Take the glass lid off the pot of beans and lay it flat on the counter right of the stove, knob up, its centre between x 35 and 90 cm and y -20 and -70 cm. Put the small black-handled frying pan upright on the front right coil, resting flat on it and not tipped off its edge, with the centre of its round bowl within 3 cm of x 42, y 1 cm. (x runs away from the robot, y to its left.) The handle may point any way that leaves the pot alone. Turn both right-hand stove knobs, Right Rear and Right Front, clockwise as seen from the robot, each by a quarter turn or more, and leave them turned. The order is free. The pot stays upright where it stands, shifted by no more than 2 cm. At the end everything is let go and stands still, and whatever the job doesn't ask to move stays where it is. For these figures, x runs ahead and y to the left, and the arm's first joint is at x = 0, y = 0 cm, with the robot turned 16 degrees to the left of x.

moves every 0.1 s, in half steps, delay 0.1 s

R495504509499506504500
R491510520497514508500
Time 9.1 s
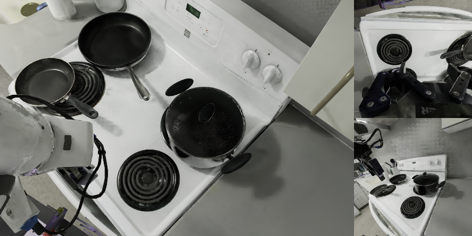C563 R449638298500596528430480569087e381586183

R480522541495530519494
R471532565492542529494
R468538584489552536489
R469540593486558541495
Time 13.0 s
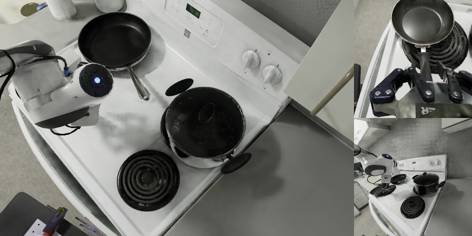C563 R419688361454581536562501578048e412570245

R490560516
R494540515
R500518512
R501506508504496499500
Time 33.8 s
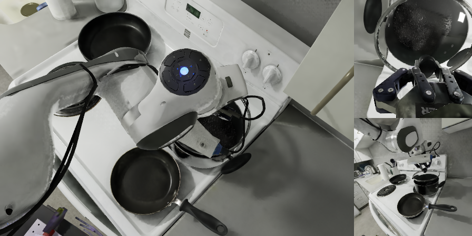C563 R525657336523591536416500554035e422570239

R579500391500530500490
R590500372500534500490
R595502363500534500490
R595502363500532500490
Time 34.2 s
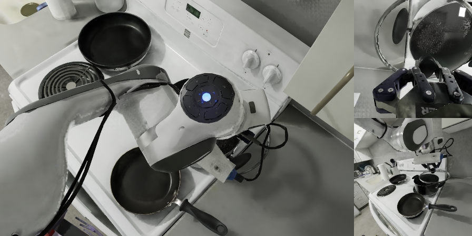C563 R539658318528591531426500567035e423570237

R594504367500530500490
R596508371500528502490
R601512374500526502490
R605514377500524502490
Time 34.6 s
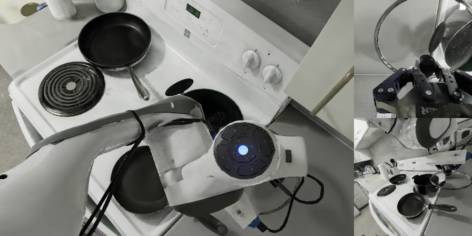C563 R553659296533591526438501578035e426570236

R607528387502524500490
R606544394502522502490
R591572418502514500490
R578592438
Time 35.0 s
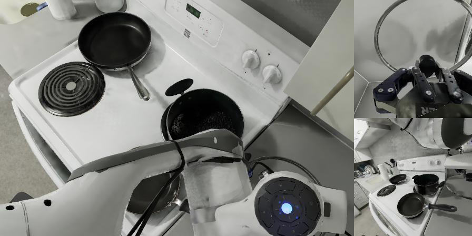C563 R567664276536591521449500586035e433573238

R560612465
R546622481
R535620493
R530612498
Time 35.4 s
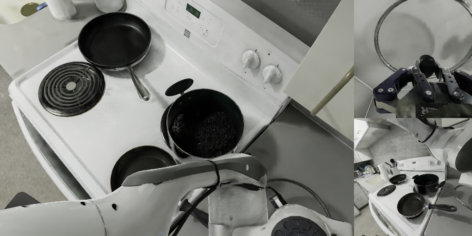C563 R573683270536591520451501587035e443578242

R522582501
R519552503
R515524506
R511506506504496497490
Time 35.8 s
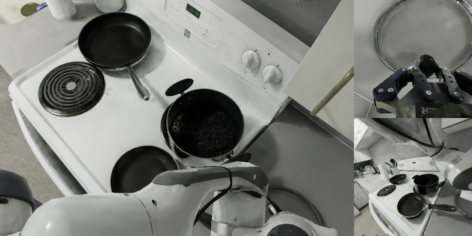C563 R575695269536591519451501587035e450582245

R505500505
R505500503
R505500503
R505500503
R505500503504496499524
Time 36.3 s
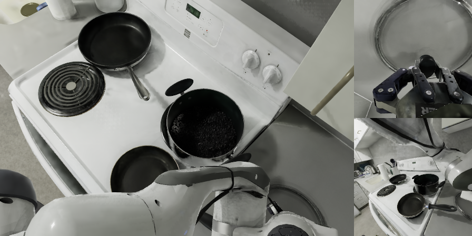C563 R575695270536591520450501587035e450582245

R505500503504496499524
R505502503502498500524
R500506502500498502517
R492514501501498504505
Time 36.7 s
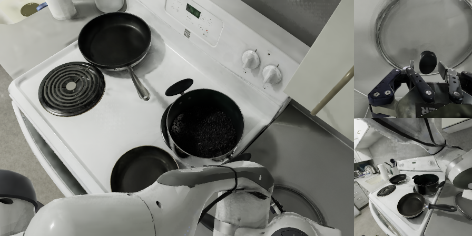C563 R577693270538590521449501586059e451583245

R490518499
R490518499
R492514497
R494508499
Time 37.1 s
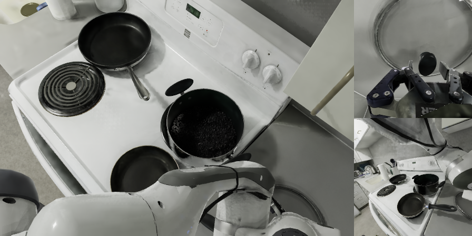C563 R576695270536591522449500586059e451583245

R496502499
hold
R498496500
R498496500
R498496500
R498496500
R498496500
R498496500
R498496500
R498496500
R498496500
R498496500
R498496500
hold
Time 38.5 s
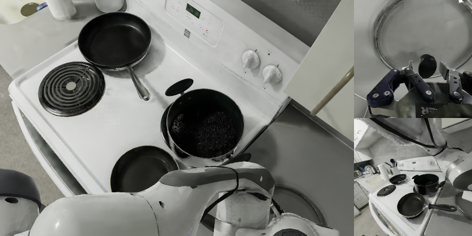C563 R576696270536591522449500586059e451583246

hold
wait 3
R498486498
R498470498
R496430503
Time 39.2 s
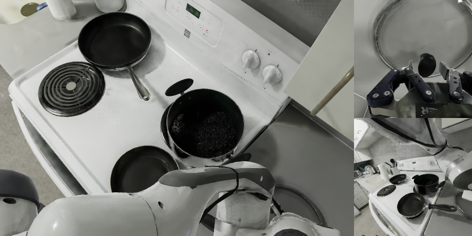C563 R576694271536591523449499586059e450582245

R495396505
R482380541506494489496
R467378578517488477500
R446396613526480470491
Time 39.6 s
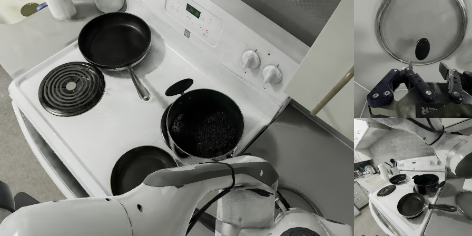C563 R575678275539588528445498584055e443578242

R432416631529476463495
R428428632529476461490
R430432628527476462495
R433430623527476462491
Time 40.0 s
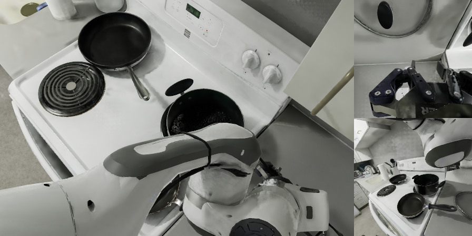C563 R565664299549571550433494574045e433573240

R439428622527478462500
R448432627527480462492
R457440632527480464495
R478458637526490470500
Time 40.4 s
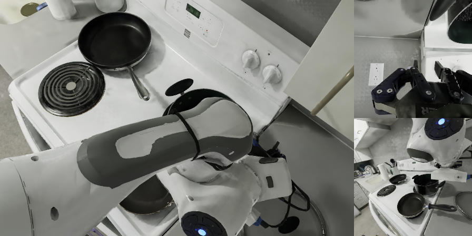C563 R555652320554550568422498563037e428571241

R497472642525500474500
R517494645523508478500
R530514651520510483500
R550534632513508490500
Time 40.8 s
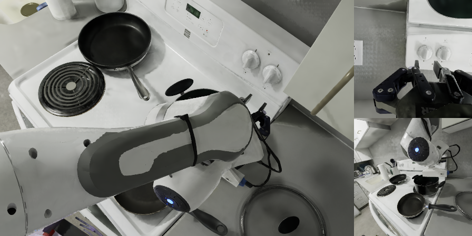C563 R551645341560530574423500563036e430573245

R565548610505506495500
R572550578
R573546558
R561538542498504502500
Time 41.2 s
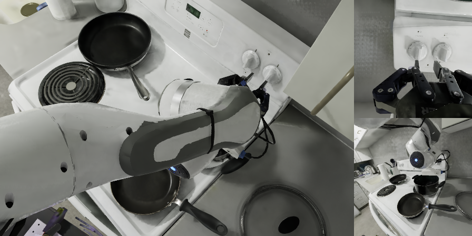C563 R557648355562525574423500564036e437578252

R547534530496504503500e526536555
R531530520497504505500e515526544
R518526515497504505500
R510524515499502506500
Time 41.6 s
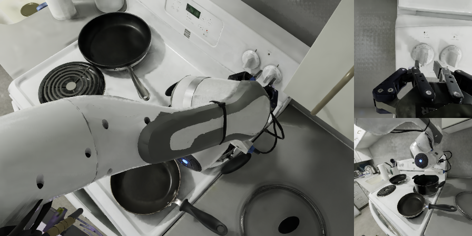C563 R561649357563525574424502565036e440581257

R512524510499502506500
R513526506499504506500
R513528506497504507500
R511526506497502505500
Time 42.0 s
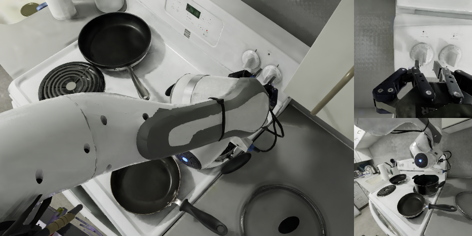C563 R562649357563525574424501565036e441581258

R507520507
R505512505
hold
hold
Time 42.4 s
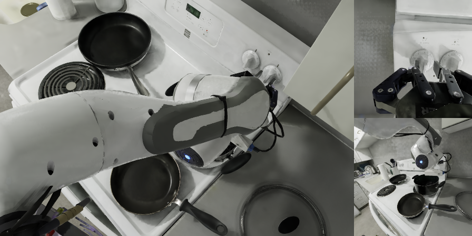C563 R563653359563527573424500565036e442583260

R497496496
R497496496
R495498497
R495498497
R495498497
R495498497
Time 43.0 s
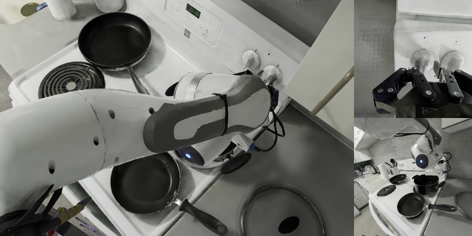C563 R563652359563527573424501566036e442583260

R495498497
R495498497
R497500494500500502486
R499504492500500502485
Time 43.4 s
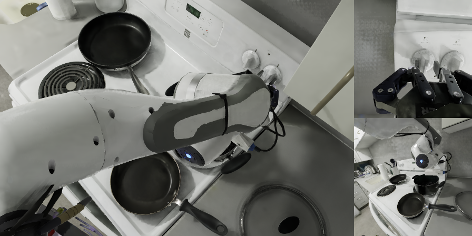C563 R563652359563527573424501565035e442583260

R499504492500500500479
R499502492502500500492
R499502494502500500487
R497502494502500500494
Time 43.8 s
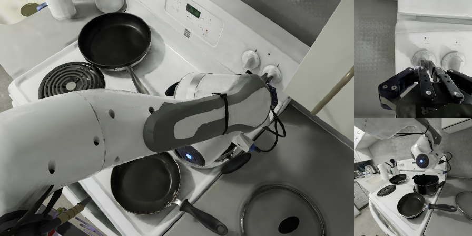C563 R563653358563527573424500566014e442583260

R497502496502500500486e489498506
R499502496502500500487e489498508
R499502496521508521487
R499502496539516545487
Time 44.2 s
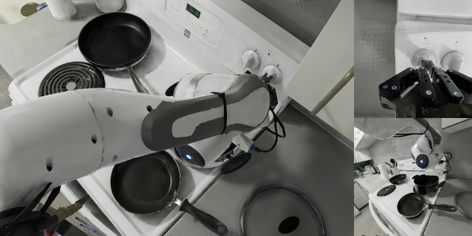C563 R563653358563527573425497566012e441583261

R499502496563526572490
R499502496578532590490
R499502496588536600490
R499502496592538606490
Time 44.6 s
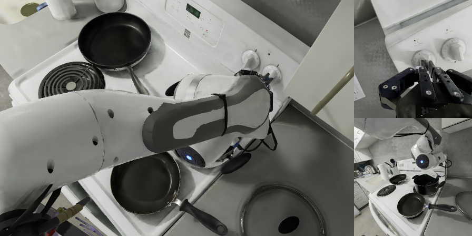C563 R563653358563527573448444565012e442583260

R499502496593540608490
R499502496593542610490
R501504496591542608490e508500489
R501504496588542606490e507500491
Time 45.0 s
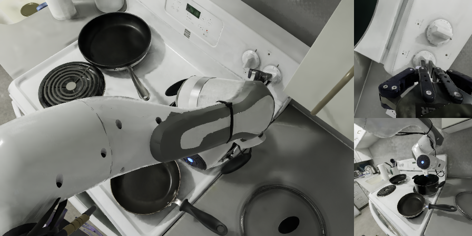C563 R563652358562526574504405530012e444583257

R501504496571534587490
R501504496557528569490
R501504496534518541490
R501504496518512524490
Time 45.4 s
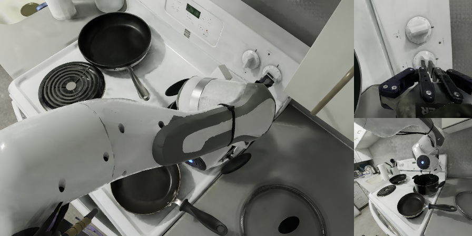C563 R563652358562526574542409496012e445583256

R501504496508508511524
R501504496503506508524
R501504496503506506524
R502502498503504504514
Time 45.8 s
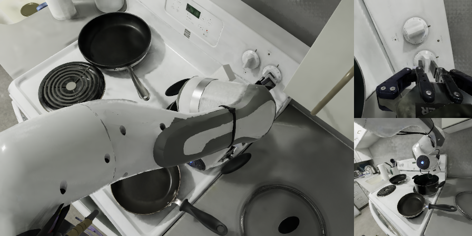C563 R563653358562527573546411493035e445583256

hold
hold
hold
hold
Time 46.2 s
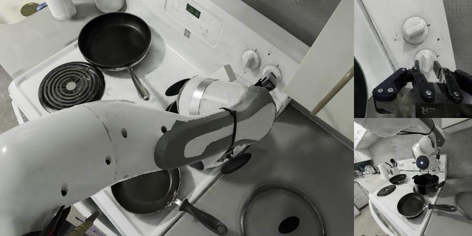C563 R563653358563527573547412491036e445583256

hold
hold
hold
hold
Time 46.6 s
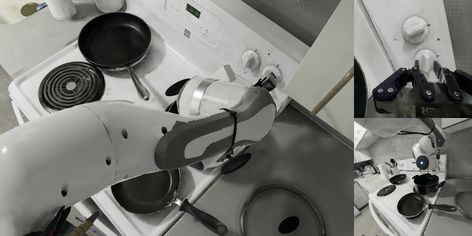C563 R563653358563527573547412492036e445583255

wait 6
R490498489
R479494479
R459488472486496486500
R442484464474490472500
R436484477449478443500
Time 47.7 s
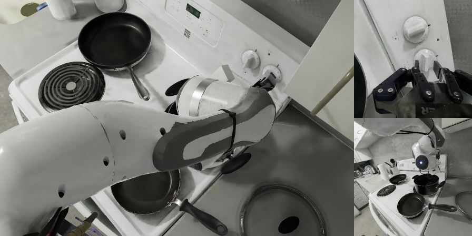C563 R561652356564527572541409497036e443582255

R434486491430470419500
R438490507417464405500
R444496516412460400500
R448500520408458396500
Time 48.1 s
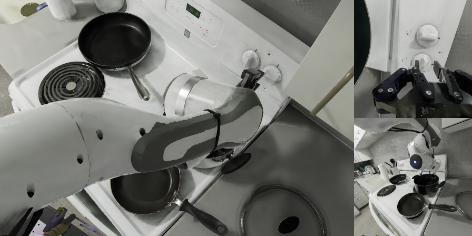C563 R554650357564527572496408538036e438579254

R452500519408460394500
R454498519408460394500e460492518
R454498519407460392500e458492518
R463500526415464403500
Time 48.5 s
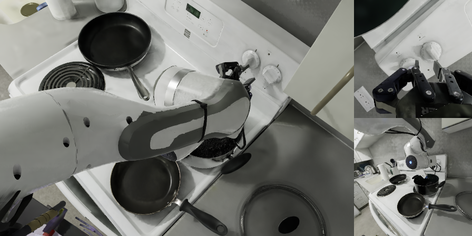C563 R549650362564527572443453568036e435579257

R474504532427468416500
R501510534452478446500
R525518535474488472500
R537520531488496488500e501532563
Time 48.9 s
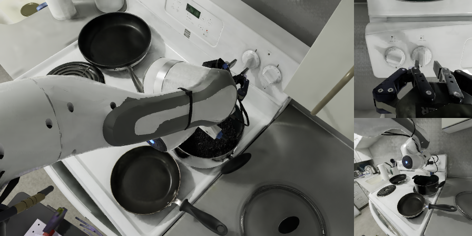C563 R546650367563526573425496566036e432579261

R537520529493498493500e497534565
R524516527495498497500
R510506527
R507502517
